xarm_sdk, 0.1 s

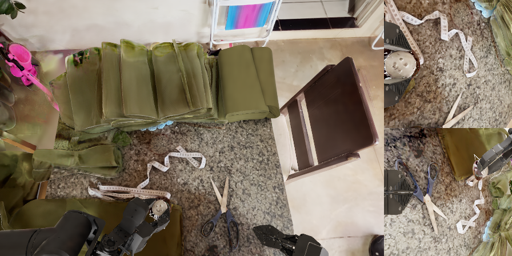R 213 -293 103, 38 64 -67, 86 -51 -1, 0. L 298 7 88, 44 -33 -83, -61 -79 -1, 44. Camera 253 -93 868, 37 -2 -93, -6 -100 0
right.set_servo_cartesian([212.7, -293.4, 102.6, -179.6, -47.8, 58.8])
right.set_gripper_position(0)
left.set_servo_cartesian([298.0, 7.4, 87.9, -179.4, -33.5, -38.0])
left.set_gripper_position(350)

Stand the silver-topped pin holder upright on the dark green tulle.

right.set_servo_cartesian([212.8, -293.2, 102.6, -179.6, -47.8, 58.8])
left.set_servo_cartesian([256.9, 46.2, 79.5, -180.1, -33.1, -37.9])
left.set_gripper_position(0)
